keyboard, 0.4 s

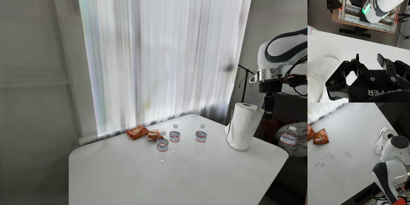R 537 230 526, 0 96 -30, -70 -21 -68, 57. Camera 533, 0 30 96, 100 -1 0

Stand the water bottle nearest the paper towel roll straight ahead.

> d109 f34 w44 i6 e4 l1
